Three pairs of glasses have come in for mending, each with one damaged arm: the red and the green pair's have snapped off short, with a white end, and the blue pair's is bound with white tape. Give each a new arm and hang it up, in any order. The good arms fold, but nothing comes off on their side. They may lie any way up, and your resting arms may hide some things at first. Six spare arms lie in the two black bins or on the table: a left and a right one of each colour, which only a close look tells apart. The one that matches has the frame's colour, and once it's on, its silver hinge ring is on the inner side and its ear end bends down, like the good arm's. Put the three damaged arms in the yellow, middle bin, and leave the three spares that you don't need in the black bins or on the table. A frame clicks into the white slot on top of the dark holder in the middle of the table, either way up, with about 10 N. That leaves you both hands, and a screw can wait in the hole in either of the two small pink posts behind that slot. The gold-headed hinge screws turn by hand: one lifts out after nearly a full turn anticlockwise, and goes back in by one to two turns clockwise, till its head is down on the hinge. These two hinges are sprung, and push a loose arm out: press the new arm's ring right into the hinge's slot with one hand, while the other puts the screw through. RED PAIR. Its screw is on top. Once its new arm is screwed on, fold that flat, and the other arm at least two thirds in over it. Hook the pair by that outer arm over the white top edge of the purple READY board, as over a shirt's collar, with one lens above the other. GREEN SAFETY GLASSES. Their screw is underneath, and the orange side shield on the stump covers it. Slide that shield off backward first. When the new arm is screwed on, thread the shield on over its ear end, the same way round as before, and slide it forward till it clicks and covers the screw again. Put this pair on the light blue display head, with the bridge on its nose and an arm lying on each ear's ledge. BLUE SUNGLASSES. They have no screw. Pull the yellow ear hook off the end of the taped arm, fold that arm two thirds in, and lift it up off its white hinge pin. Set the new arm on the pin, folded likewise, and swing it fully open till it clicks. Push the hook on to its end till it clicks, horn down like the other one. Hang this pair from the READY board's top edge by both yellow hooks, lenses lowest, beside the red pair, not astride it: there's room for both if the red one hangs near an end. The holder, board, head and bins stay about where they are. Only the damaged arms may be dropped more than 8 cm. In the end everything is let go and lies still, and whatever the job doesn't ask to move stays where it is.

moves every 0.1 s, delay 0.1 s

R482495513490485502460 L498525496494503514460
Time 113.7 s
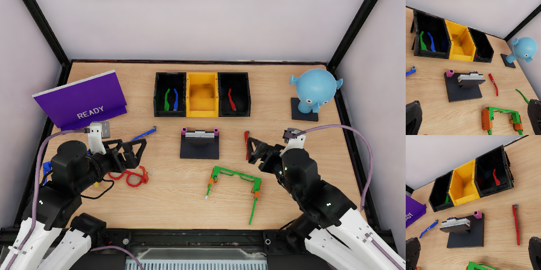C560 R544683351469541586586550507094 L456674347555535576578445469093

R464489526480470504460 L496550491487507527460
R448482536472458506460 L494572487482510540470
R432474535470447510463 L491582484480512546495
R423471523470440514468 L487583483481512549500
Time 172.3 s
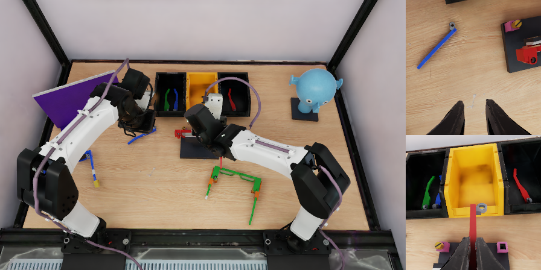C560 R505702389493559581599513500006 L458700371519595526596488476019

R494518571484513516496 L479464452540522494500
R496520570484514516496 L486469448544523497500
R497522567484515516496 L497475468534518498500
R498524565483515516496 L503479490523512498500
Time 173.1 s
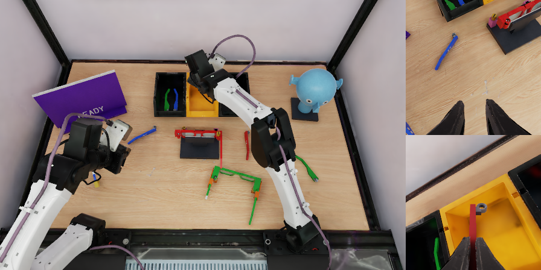C560 R503710431496571570587537468006 L448691350533576556587499450019

R499549500495500502496 L505489507506501498500
R498552501497500502496 L504491504505501498500
R498541503498500503496 L503494502503501498500
R497529503499499503496 L502496500
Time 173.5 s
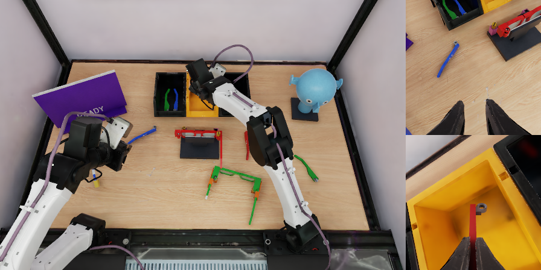C560 R504722430497574567587535465006 L449689352535572560586501449019

R498516503
R497508503
R498508502
R499510501
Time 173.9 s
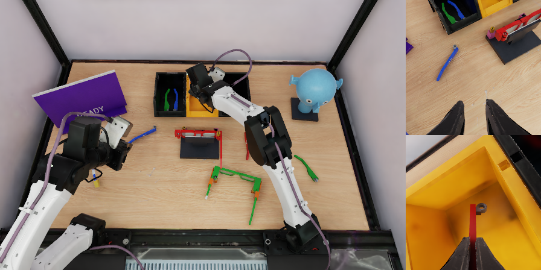C560 R503726431496574567587536466006 L449688352536571561586500449019

R500510500
R500509499
R500508499
R501506499
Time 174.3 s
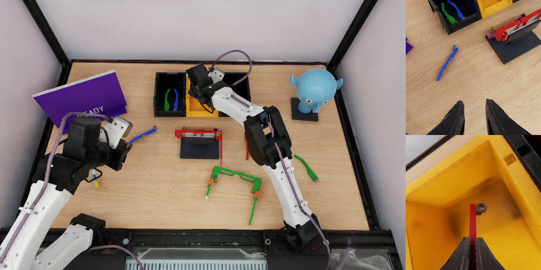C560 R502727431494574567586538467006 L449688352536571561586500449019

R501503500
hold
hold
hold
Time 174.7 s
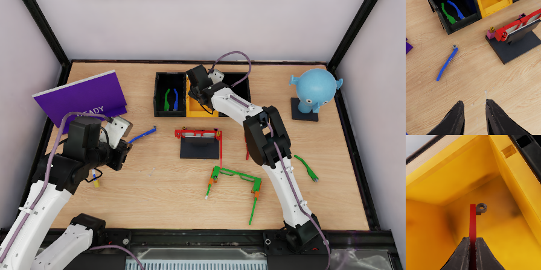C560 R502728430494575566587537466006 L449688352536571560586500449019

hold
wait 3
R501499501500501500520
R501499501500501500520
R501499501500501499517
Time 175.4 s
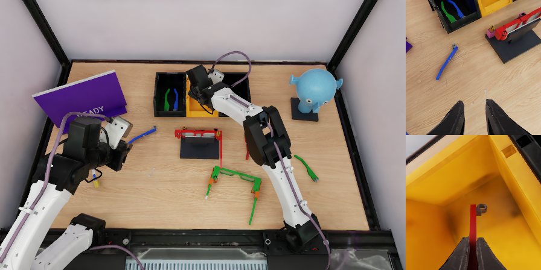C560 R502728430494575566586537466015 L449688352536571560586500449019

hold
R501481500
R502462500
R513451485503497497500
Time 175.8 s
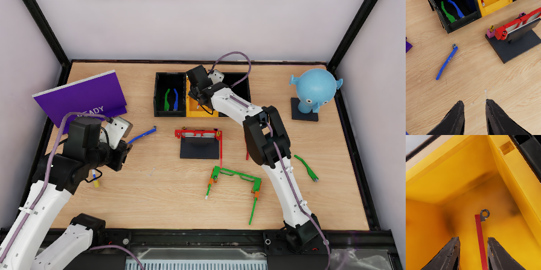C560 R502728430494575565587536466024 L449688352536571560586500449019

R525448468505494495500
R540456447507491493500
R543453443511489494500
R541458446515488495500
